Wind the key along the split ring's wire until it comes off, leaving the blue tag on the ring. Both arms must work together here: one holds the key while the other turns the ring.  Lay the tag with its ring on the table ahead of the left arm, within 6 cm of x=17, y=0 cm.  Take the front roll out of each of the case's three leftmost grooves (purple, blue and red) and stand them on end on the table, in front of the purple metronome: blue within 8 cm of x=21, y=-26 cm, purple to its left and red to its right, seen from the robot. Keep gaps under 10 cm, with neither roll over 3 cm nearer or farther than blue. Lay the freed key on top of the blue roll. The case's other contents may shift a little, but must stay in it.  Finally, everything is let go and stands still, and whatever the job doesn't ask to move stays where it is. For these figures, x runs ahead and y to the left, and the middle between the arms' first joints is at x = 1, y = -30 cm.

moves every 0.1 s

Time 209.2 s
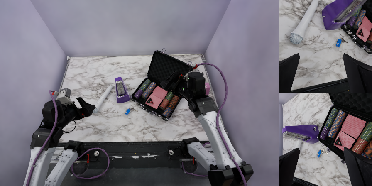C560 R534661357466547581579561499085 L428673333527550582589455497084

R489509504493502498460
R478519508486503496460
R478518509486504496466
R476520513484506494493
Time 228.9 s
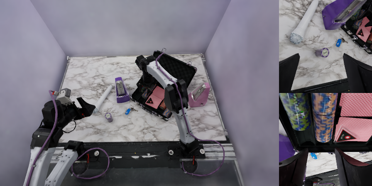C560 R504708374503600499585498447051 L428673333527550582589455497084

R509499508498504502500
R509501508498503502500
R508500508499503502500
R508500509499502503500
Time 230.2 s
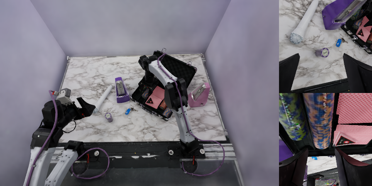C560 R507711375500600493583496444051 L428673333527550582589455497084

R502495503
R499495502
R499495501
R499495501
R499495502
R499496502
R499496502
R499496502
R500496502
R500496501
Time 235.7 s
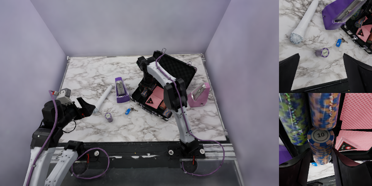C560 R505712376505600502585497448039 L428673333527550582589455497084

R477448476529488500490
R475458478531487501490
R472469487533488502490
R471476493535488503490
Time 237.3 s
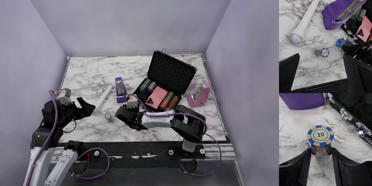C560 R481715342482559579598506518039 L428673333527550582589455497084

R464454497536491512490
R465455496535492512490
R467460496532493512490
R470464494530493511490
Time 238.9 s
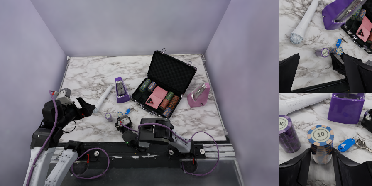C560 R466718335458506591591498542039 L428673333527550582589455497084

R493502496501498502490
R493501496
R493502496
R493503496
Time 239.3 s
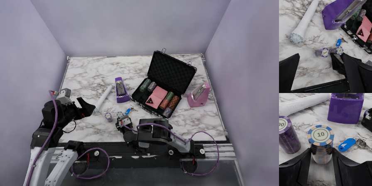C560 R466718335458504591591500542039 L428673333527550582589455497084

R493503495
R493503496500498498490
R493503496500497498490
R493503496500497498490
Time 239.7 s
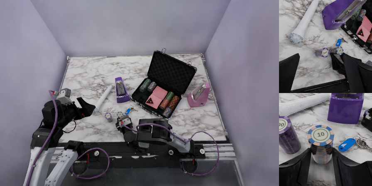C560 R466718335458504591591500542039 L428673333527550582589455497084

R493503496500497498490
R493503496500498498490
R495503496
R495503496
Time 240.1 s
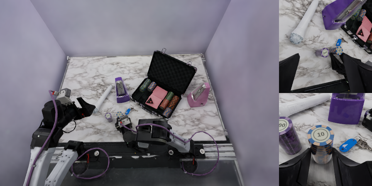C560 R465718335459503591591500541039 L428673333527550582589455497084

R497503496500498498490
R497503496500498498490
R498503497
R499503497
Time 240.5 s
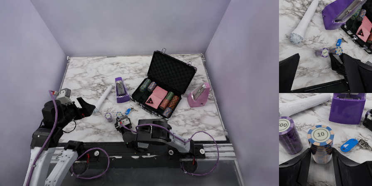C560 R464718334459503591591500541039 L428673333527550582589455497084

R499503497
R499502498
R500500500500500499514
R502499501500501500512
R508493493499498499511
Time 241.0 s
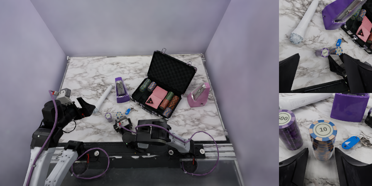C560 R464721333456506590590496544050 L428673333527550582589455497084

R516480487498498501500
R522469493495493501500
R523464500492489499500
R520462513490486499500
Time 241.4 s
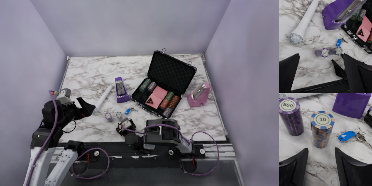C560 R469717328447515584584490554051 L428673333527550582589455497084

R519465520489484497500
R520475522488482494500
R519482518487479491500
R518486515486477490500
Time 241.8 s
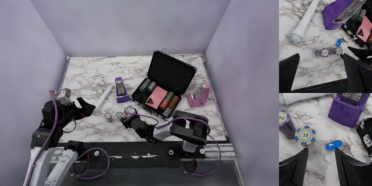C560 R475710336437530572573493568051 L428673333527550582589455497084

R518487513487476488500
R515485513487476488500
R511480514489476489500
R511479514489477489500
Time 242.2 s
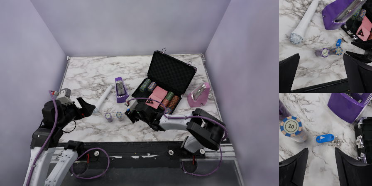C560 R481710340431551551557495582051 L428673333527550582589455497084

R513481514490478488500
R515486514490480486500
R515490514490482485500
R512496510494487489500
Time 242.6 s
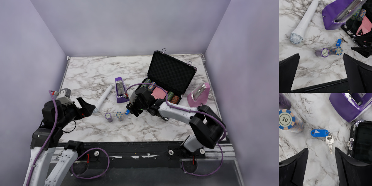C560 R485708345433568530541500591051 L428673333527550582589455497084

R512502507495491489500
R511502507498494491500
R507497513500496493500
R504492518502498496500
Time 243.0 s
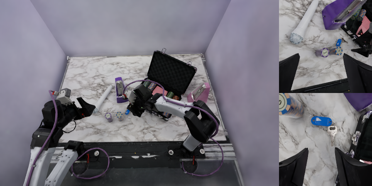C560 R488713342441579517534504594051 L428673333527550582589455497084

R504492519504500497500
R503492520504501498500
R502492521505502498500
R501491522506502499500
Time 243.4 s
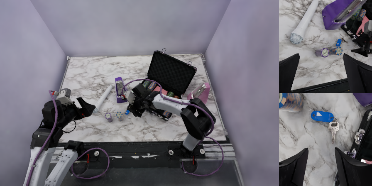C560 R490715342447584512531506595051 L428673333527550582589455497084

R501490523507503500500
R500488523508503502500
R499486523509504503500
R498485524509504504500
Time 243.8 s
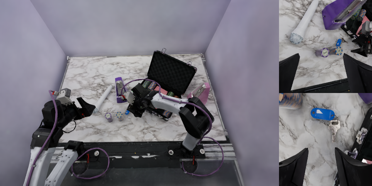C560 R490716341449585510531507595051 L428673333527550582589455497084

R498484524510504504500
R498484525510504504500
R497485523509503504500
R495485518508502504500
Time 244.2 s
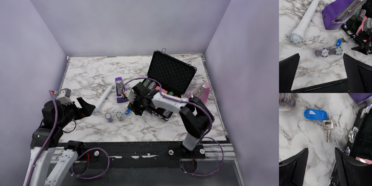C560 R491715345449585515534503594051 L428673333527550582589455497084

R494488512506501504500
R496491505504500503500
R498494502502500502500
R499496499
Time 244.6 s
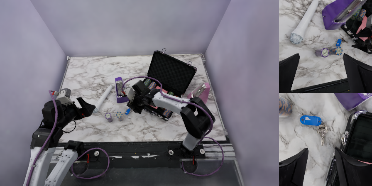C560 R490712348447582519534500594051 L428673333527550582589455497084

R500499498
R501501498
R501502498
R501502498
R501502497
R501502498
R502502498
R501502498
R501502498
R501502498
R501502498
R501502498
R501502498
R501502498
R501502499499500500466
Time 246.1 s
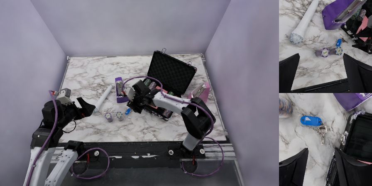C560 R490712348446582520534500594046 L428673333527550582589455497084

R501501499499500500466
R501501499500500500474
hold
R498509500500502500500
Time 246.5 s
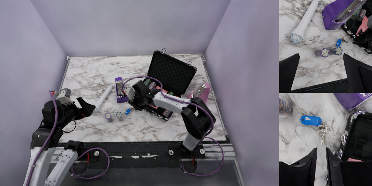C560 R490712348447582520534500594017 L428673333527550582589455497084

R497517501500505500500
R498518501500506500500
R497522503500507500500
R496523504500507500500
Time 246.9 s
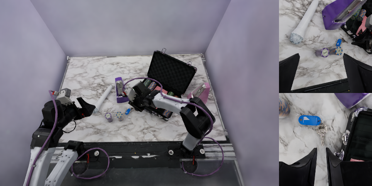C560 R490715348447582521538501592017 L428673333527550582589455497084

R494522504501506500500
R495521502501505500500
R495518502501503500500
R495517502
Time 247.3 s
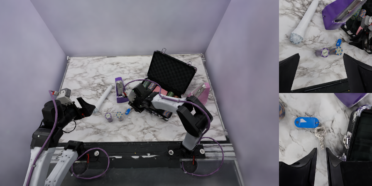C560 R489719348447582522542502591017 L428673333527550582589455497084

R495514502
R497515500
R497515500
R498515499
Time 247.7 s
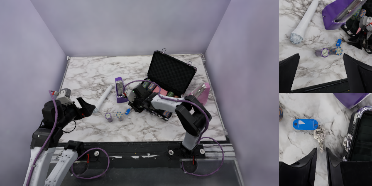C560 R489721349447582523542502591017 L428673333527550582589455497084

R498514499
R498512499
R498510500
R498510499
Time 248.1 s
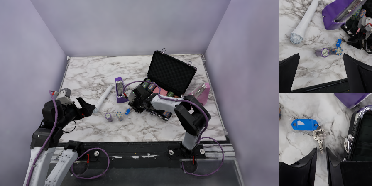C560 R489722349447582523542502591016 L428673333527550582589455497084

R498510499
R498510499
R499509499
R499505499
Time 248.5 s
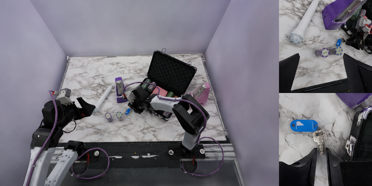C560 R488724349447582523542501591016 L428673333527550582589455497084

hold
R501502499
R501502499
R502502499
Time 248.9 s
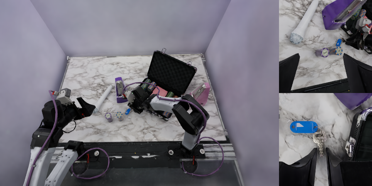C560 R488724349447581524543500591016 L428673333527550582589455497084

R502502498
R502501498
R502501498
R502502499
R502502499
R501501498
R501501499
R502501499
R501501499
R501501498
R501501498
R501501499
R501501499
R501501499
R501501499500501499484
R501501499500501499484
R501501498499500499490
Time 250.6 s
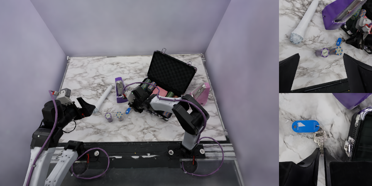C560 R488724349448581525543500590007 L428673333527550582589455497084

R501501497499500499494
R501501497499500499494
R501501498499500499494
R501501498
R500501498
R501501498
R501501498
R501501498
R501501498
R501501498
R501501498
R501486498505498499494 L505499499505504503460
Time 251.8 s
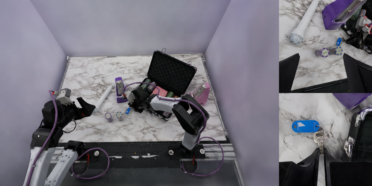C560 R488724349448582525543499590007 L428673333527550582589455497079

R502471498511497499494 L511499498509508505460
R503466498513496499494 L512499498511509506469
R501453501520495501494 L513499499515510508500
R498442509528494504494 L512498502517510510500
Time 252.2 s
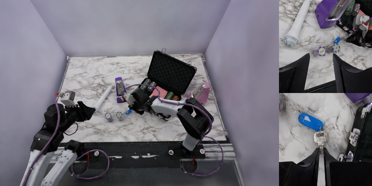C560 R490719345451582528539492592007 L433673331535544583590460483044

R496441509532493504494 L514497502520511511500
R495442509535492504494 L516495502522512512500
R493445512537492505494 L514494504523511512500
R492447514538493505494 L513493504524511512500
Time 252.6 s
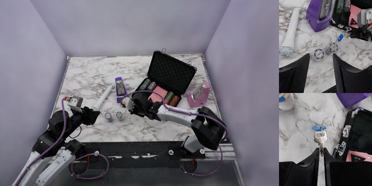C560 R492710342449575541529470591007 L440674329546534582589474461044

R491447515538493506494 L513492505524510511500
R489444516539493508494 L514491505524511511500
R489442515539493509494 L516491504524511511500
R489441514540494509494 L517490503524512511500
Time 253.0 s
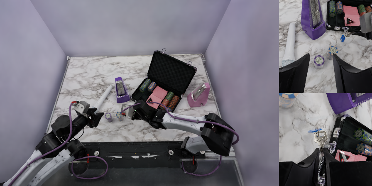C560 R492705340445564554519447583007 L446673328554523580584493446044

R488439512540494510494 L518490503525513510500
R488438511540494511494 L519490502525513510500
R489438510539494511494 L520490502525514510500
R490436509539494512494 L522489500524515510500
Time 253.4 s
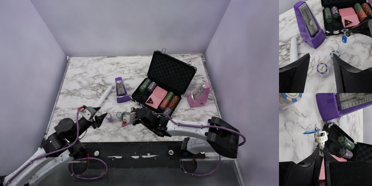C560 R491700339439548563510426567007 L451673328563515577575514436044

R490435508539494512494 L525489499524516509500
R491434506539494513494 L527490498524517509500
R492433504539494513494 L529493498524518510500
R493432502539494514494 L530493497524519511500
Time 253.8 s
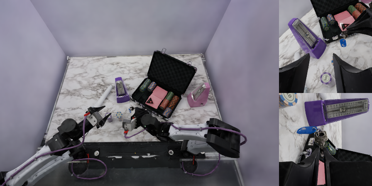C560 R490694338432531566503411545007 L458672328572508569563534430044

R494431501539494514494 L531491498524520510500
R495432499538494514494 L533491498524520510500
R495434498537494514494 L534491499524520509500
R496436496535493514494 L532491500523518508500
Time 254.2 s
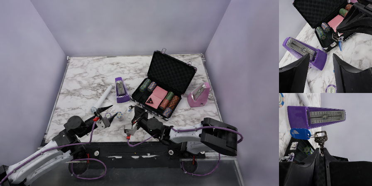C560 R489688337426512566501402519007 L467672328582507556545553428044

R496439496530494514494 L525490500520515505500
R498441495527494514494 L520489501517512502500
R500444496524495515494 L516488501514510501500
R501450496521496514494 L514490502512508500500
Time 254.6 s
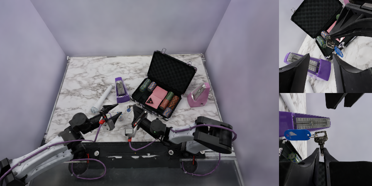C560 R487682335421499561502400501007 L474672329588506548534564431044

R503454497519497513494 L513493502510507501500
R504456498516498513494 L509491501508505499500
R505457499515498513494 L507489501508504499500
R505459499515498512494 L507489502507504499500
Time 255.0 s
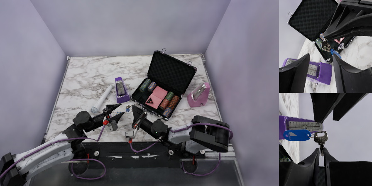C560 R486679334419493558503400492007 L477673329589507544528568432044

R506462500514499511494 L507489502507504498500
R506463500513499511494 L506489502506504498500
R506464500512499511494 L505487502506503498500
R506465500510500512494 L503487501505502498500
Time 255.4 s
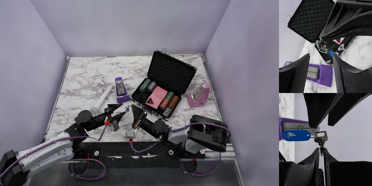C560 R485678334417490555504401487007 L478674330590508543526570433044

R507467500509500511494 L502486500505502497500
R507468501508501511494 L502486500504502497500
R508469502508501511494 L502486500504501497500
R507468502507501511494 L502487500503501497500
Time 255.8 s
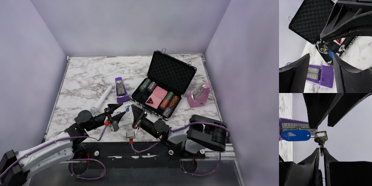C560 R486676334417488555505401485007 L478673330591507542525571434044

R507470501507501511494 L501488501503501497500
R505475500505501509494 L501489501502501498500
R504478499504500508494 L501492501
R503484499503500506494 L500495500
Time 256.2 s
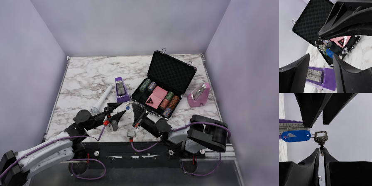C560 R487671334418480554511402481007 L479670330591503541527572436044

R502490500502500504494 L500500500
R500496501 L500503500
L500503500
R498503501 L499503500
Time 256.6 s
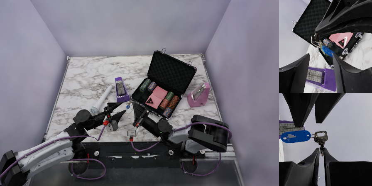C560 R487669334419476554514403479007 L479670330591503541527572436044

R498504501 L499503500
R498503501 L499503500
R498503501 L499503500
R498503500 L500503500
R498503501 L500503500
R498502501 L499503500
R499501501 L499503500
L500503500
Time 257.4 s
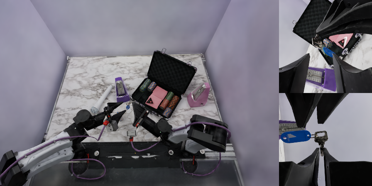C560 R487669334419477554514403479007 L479670330591503541526572436044

L500502500
L500502500
hold
hold
hold
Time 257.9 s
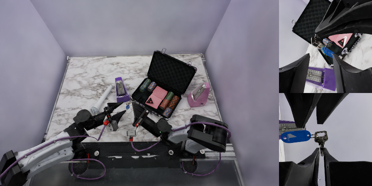C560 R487670334419477554513403480007 L479670330591504541526572435044

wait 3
L503501502
L506501504
L508501505
L509495505
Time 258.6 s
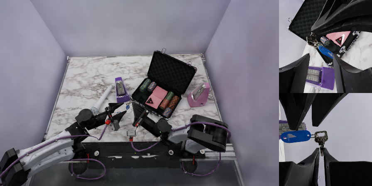C560 R487670334419478554513403480007 L480674331591508541524571433044

L509489506503500496500
L508483505505500495500
L509480504505500494500
L508480504505500495500
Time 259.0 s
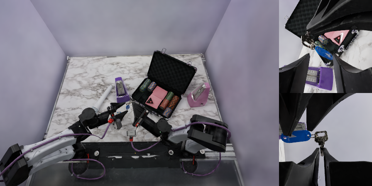C560 R487670334419478554513403480007 L481676332591509541523570433044

L507480503505500495500
L506482503504500495500
L504483502504500495500
L504484502504500495500
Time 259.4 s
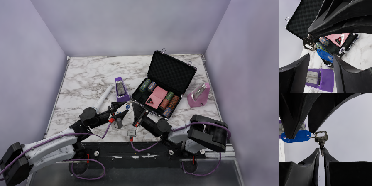C560 R487670334419478554513403480007 L482675333591508541524571433044

L503484501504500496500
L503484501504500496500
L503486501503500496500
L502490501502500497500
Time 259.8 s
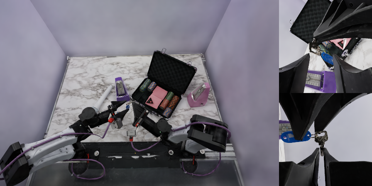C560 R487670334419478554513403480007 L483671333591504541526572435044

L501496500
hold
hold
hold
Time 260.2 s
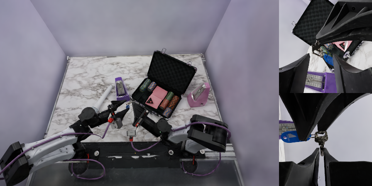C560 R487670334419478554513403480007 L483670333591503541527572436044

hold
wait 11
L500501500500500501465
L500501500500500501465
L500501500500500501474
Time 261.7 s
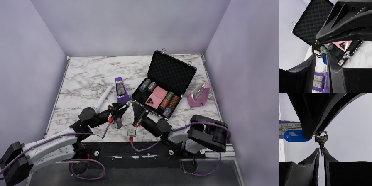C560 R487670334419478554513403480007 L483670333591503541527572436019

L499501500500500501490
L500501500500500501490
L500501500500500500490
L500501500492500497490
L500501500484500494490
